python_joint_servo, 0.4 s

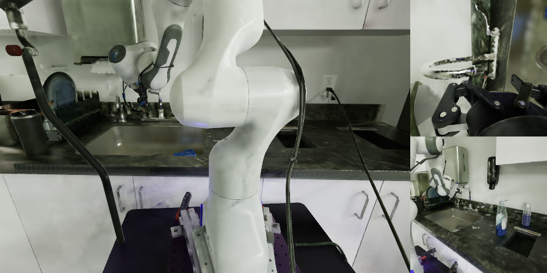R joints 6 21 25 -113 -98 144 24, 664 304 171, 81 -11 -58, -57 7 -82, 88. Camera -390 86 359, 93 -6 -36, -6 -100 0
arm.servo_j([0.108, 0.375, 0.442, -1.976, -1.705, 2.518, 0.417])
arm.gripper.move(0.088)

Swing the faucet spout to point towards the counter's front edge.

arm.servo_j([0.111, 0.373, 0.443, -1.985, -1.698, 2.520, 0.419])
